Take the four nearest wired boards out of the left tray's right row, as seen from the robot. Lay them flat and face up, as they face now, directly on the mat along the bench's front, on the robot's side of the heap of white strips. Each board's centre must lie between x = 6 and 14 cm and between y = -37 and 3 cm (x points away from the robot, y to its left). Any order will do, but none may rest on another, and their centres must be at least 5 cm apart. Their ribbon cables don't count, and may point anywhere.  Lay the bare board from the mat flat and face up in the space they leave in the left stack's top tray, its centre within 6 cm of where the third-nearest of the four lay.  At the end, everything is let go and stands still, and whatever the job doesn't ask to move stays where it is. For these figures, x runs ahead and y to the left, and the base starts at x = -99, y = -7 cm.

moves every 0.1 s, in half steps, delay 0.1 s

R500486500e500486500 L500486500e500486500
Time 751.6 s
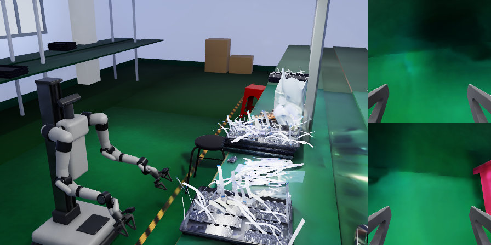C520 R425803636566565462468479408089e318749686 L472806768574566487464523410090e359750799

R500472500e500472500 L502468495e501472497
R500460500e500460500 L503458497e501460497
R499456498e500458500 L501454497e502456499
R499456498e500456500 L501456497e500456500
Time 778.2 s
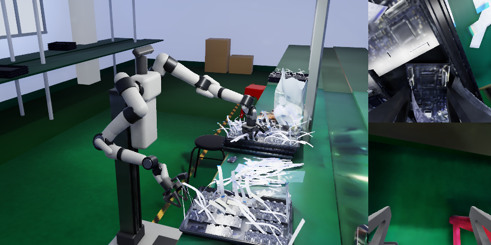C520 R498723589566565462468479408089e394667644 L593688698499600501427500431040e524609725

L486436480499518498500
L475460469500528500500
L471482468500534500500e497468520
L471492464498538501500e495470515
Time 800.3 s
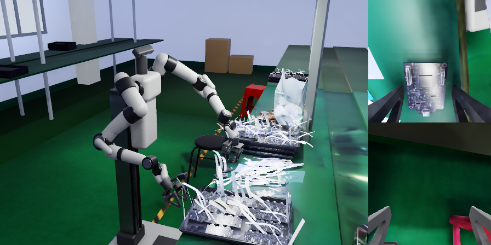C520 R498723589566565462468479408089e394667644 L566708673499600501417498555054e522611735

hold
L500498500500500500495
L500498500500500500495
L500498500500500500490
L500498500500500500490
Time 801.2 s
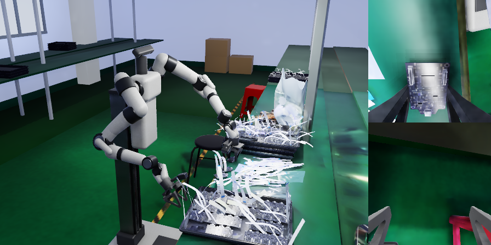C520 R498723589566565462468479408089e394667644 L566708673499600501417499555040e522609735

L500406500500500500495
L505376502501500497505
L509376512
L512398525499494503500
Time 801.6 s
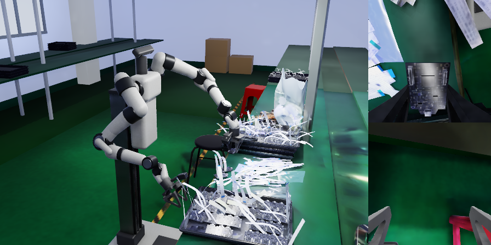C520 R498723589566565462468479408089e394667644 L566688671500600499417501556040e522601739

L522412536494490507500
L541450553486486509500
L547484561483484513500
L540506560483484513500
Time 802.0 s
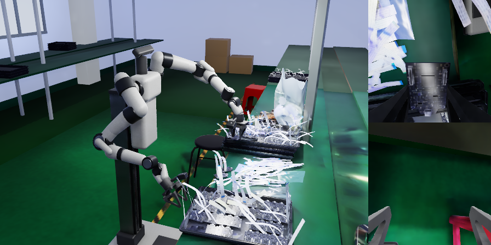C520 R498723589566565462468479408089e394667644 L574675676497599489414503551040e520594746

L538516567484484515500
L542510561482486513500
L546504560483484511500
L538512561483484513500
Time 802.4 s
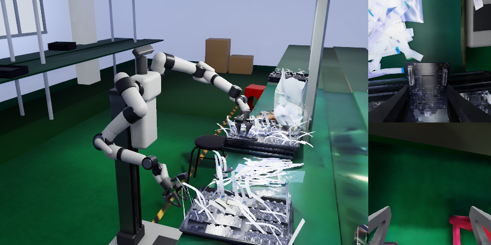C520 R498723589566565462468479408089e394667644 L583676687492597475409503541040e519598752

L532520556482486515500
L528520551486488514500
L514532537495494510500
L500538517498500507500
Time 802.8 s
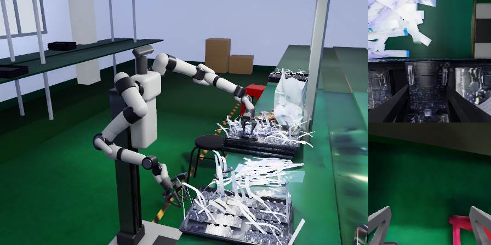C520 R498723589566565462468479408089e394667644 L590680697488593465406501534040e519602754

L497538508e502528499
L495530504
L495520504
L494516502506500500500
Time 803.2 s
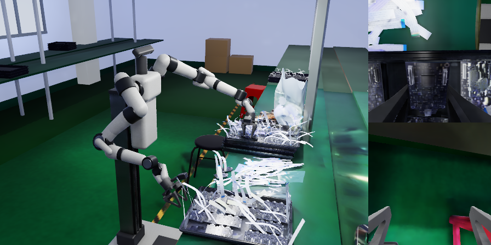C520 R498723589566565462468479408089e394667644 L590685698487593465406500534040e520606753

L497514503510500498500
L497516503512500498500
L496518500512500498500
L497512499507500497500
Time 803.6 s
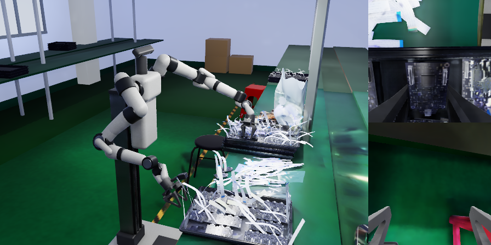C520 R498723589566565462468479408089e394667644 L590688699489595470406499534040e520606752

L500506500517502494500
L498506501530502489500
L498504494536502487500
L497504493536502487500
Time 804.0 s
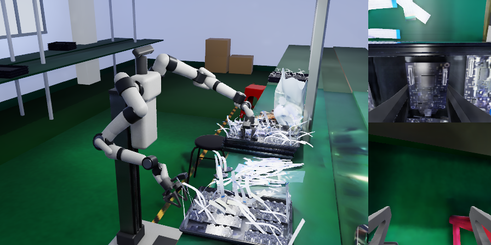C520 R498723589566565462468479408089e394667644 L590690700495599487406500534040e520605750

L498500494522500492500
L496498495508500499500
L497498499
L496500500
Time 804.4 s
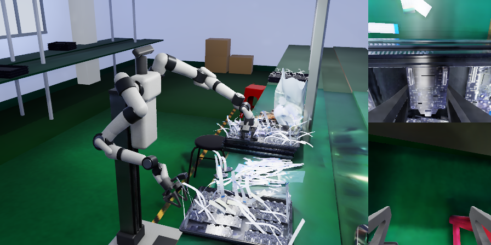C520 R498723589566565462468479408089e394667644 L591690700499600496406500534040e521604747

L495498498
L495498498
hold
hold
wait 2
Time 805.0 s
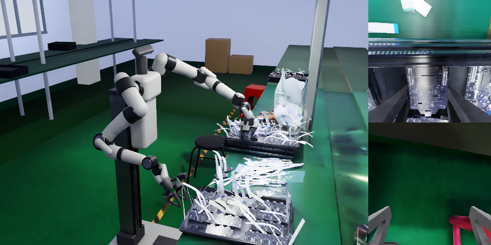C520 R498723589566565462468479408089e394667644 L590690700498600497406499533040e521603747

L497500499500502500514
L499500498500502500510
L499498498500500500506
hold
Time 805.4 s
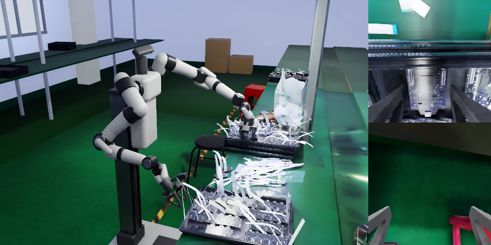C520 R498723589566565462468479408089e394667644 L590690699498600497406499534050e521603747

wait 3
L501482502
L501466502
L488440507501500504500
L473426519505498509500
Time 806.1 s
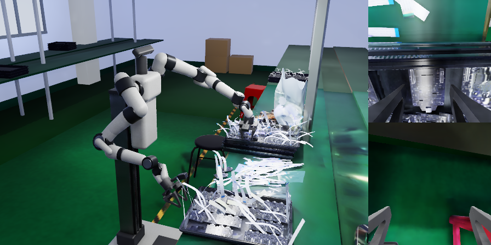C520 R498723589566565462468479408089e394667644 L588685698497600497406498535050e520600748

L452452527509498514500
L439484531513500517500
L446504527511500517500
L463506520507498512500
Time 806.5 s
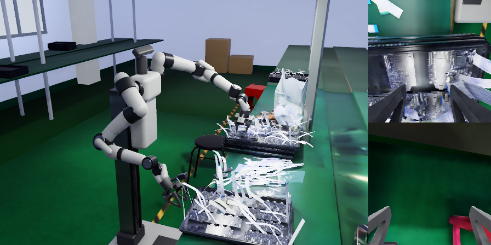C520 R498723589566565462468479408089e394667644 L578680703486599505408485535050e519594751

L488498509
L495498504
hold
hold
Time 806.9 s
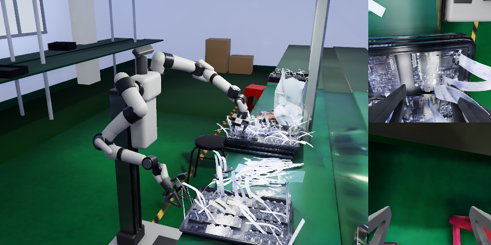C520 R498723589566565462468479408089e394667644 L576679704484599506408483534050e518594752

hold
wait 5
L499516503501498504506
L496530501502496506506
L496536501503496507500
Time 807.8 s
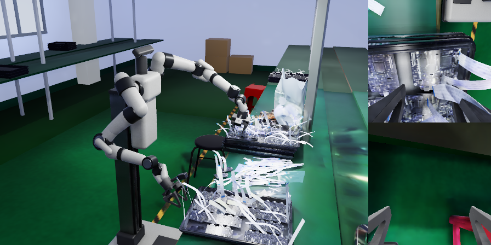C520 R498723589566565462468479408089e394667644 L576681705483598506407482532054e518594752

L494532496501498508500
L497524497
L499514498501500502500
L503512497
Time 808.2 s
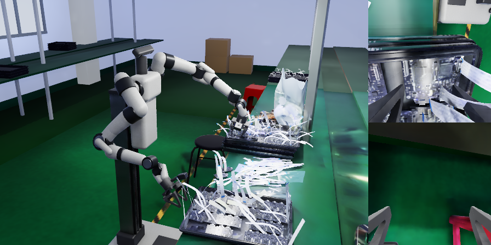C520 R498723589566565462468479408089e394667644 L574687705478597507408477530054e519598750

L505514496
L505518496
L504516494
L503514492
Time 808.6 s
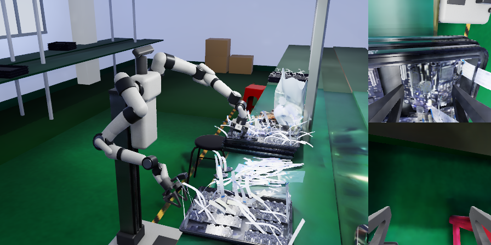C520 R498723589566565462468479408089e394667644 L574689706477597508408476530055e520599749

L503508492
L504506494
L504506494
L504506494
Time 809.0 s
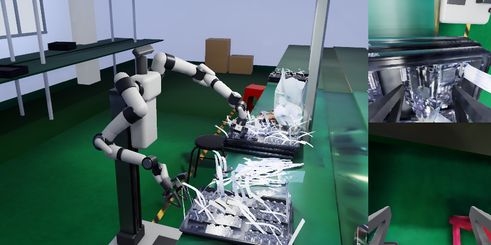C520 R498723589566565462468479408089e394667644 L574689706478597508408476530055e520599749

L502506495
L502502495
L500502496
hold
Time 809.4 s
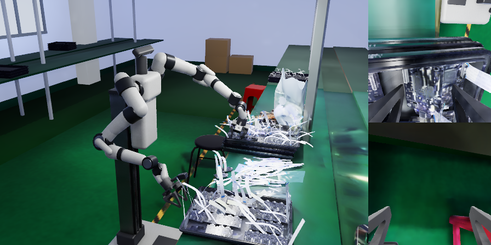C520 R498723589566565462468479408089e394667644 L575690705478597508408477530054e520600749

hold
hold
L502500499500500500495
L502500499500500500495
L499500498500500500490
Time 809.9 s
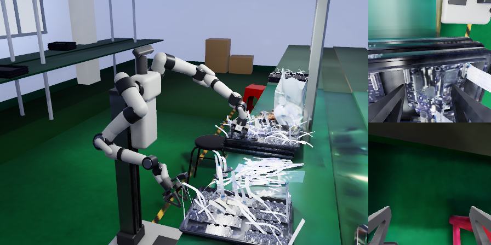C520 R498723589566565462468479408089e394667644 L575690705479597507407477530050e520600749

L496500500501500502490
L498498501501500502490
L498496501501500502490
L498498501501500502490
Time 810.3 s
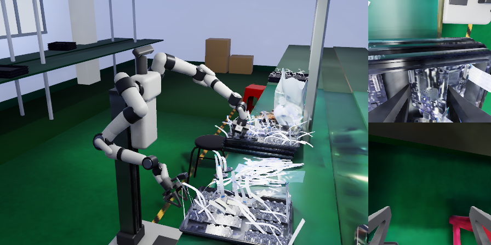C520 R498723589566565462468479408089e394667644 L575690705478597507407477530035e520600749

L500498500500500500490
L502498499500500500490
L502498499500500500490
L500498500500500500490
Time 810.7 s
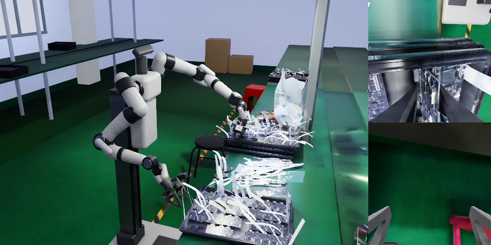C520 R498723589566565462468479408089e394667644 L575690705478597507408477530021e520600749

L501500502500500500490
L499500503500500500491
L498500501500500500493
L497500503500500500495
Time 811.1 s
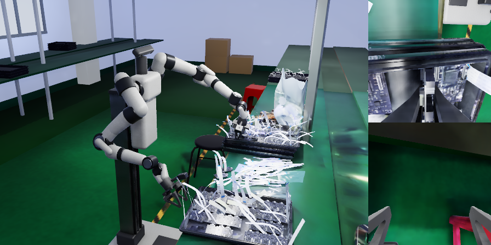C520 R498723589566565462468479408089e394667644 L575689705478597507407477530011e520600749

L499500503500500500495
L499500503500500500495
L498500501500500500495
L500482500500500500505
L501464497
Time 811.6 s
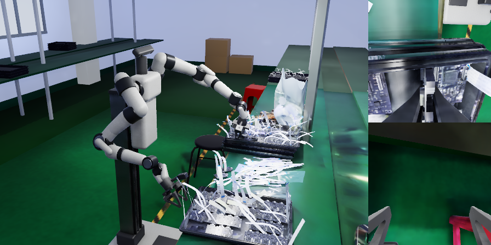C520 R498723589566565462468479408089e394667644 L575689705478597507408477531010e520599749

L500430494
L501404487
L501420468492508490500
L495452453485518482500
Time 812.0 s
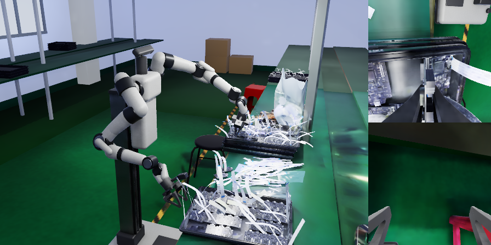C520 R498723589566565462468479408089e394667644 L574677701480598506408480534010e519594751

L486482445482524479500
L483492444482526479500
L486490439479526478500
L485492442479526478500
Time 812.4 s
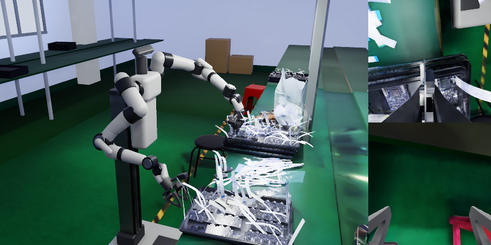C520 R498723589566565462468479408089e394667644 L571676689495600494414498552010e517592754

L486500445482524479500
L489504447482524479500
L488510445481526477500
L487512447481528477500
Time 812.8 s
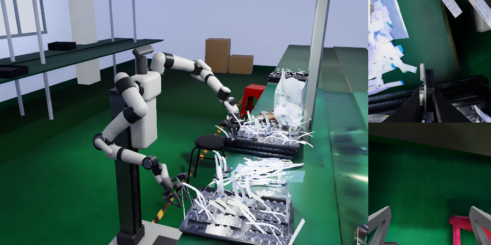C520 R498723589566565462468479408089e394667644 L567679677508598480427519565010e517595756

L487520449480526480500
L490524450480526480500
L487528449481526477500
L484530446481526477500
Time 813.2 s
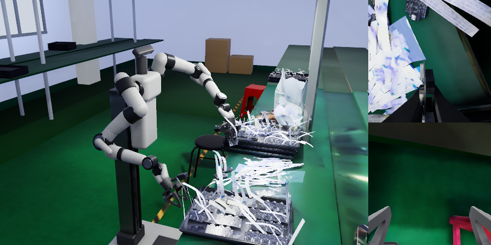C520 R498723589566565462468479408089e394667644 L565685668517592465444538573010e517600756

L486530445480526480500
L489532448480526480500
L496540465485518484500
L495540474492512490500
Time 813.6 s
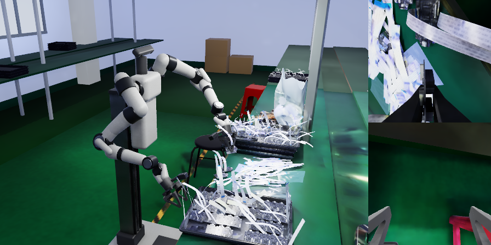C520 R498723589566565462468479408089e394667644 L561693659522584450463554575010e517607754

L499530481495508493500
L504522488498504494500
L508518493
L507514497
